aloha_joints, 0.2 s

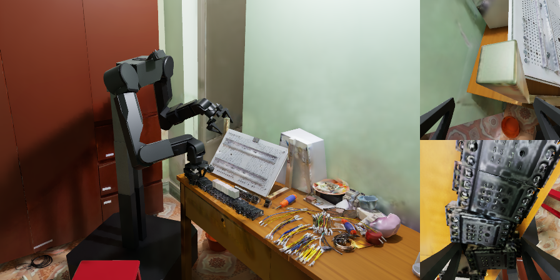R joints -24 16 63 -94 -40 -82 81, 320 -90 19, -2 5 -100, -37 -93 -4, 70. L joints -5 -19 -5 125 2 -14 -66, 373 216 205, 78 -3 -62, -35 -85 -39, 99. Camera 970 -1741 874, -31 89 -34, 94 33 0
[-0.085, -0.339, -0.094, 2.180, 0.033, -0.244, -1.144, 0.99, -0.425, 0.286, 1.106, -1.634, -0.703, -1.429, 1.411, 0.70]

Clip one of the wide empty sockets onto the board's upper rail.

[-0.085, -0.339, -0.094, 2.180, 0.033, -0.244, -1.144, 0.99, -0.421, 0.284, 1.102, -1.636, -0.705, -1.419, 1.410, 0.55]
